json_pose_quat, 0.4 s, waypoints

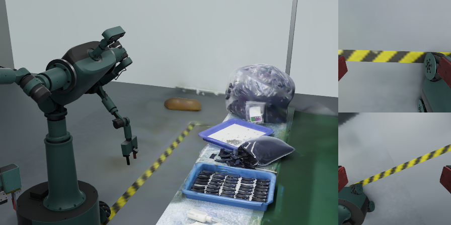R 495 -876 119, 3 1 -100, -40 -92 -2, 86. L 300 411 -334, 10 1 -99, 2 -100 -1, 86. Base. Camera 1408 -1691 864, -35 87 -34, 93 37 0
{"right": {"position": [0.495, -0.876, 0.119], "rotation": [0.006, -0.978, 0.206, -0.014], "gripper": 0.086}, "left": {"position": [0.300, 0.411, -0.334], "rotation": [0.004, -0.999, -0.008, -0.050], "gripper": 0.086}, "base": [0.000, 0.000, 0.000]}

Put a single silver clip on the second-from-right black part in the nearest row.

{"right": {"position": [0.494, -0.874, 0.128], "rotation": [0.002, -0.977, 0.211, -0.002]}, "left": {"rotation": [0.003, -0.999, -0.008, -0.050]}}
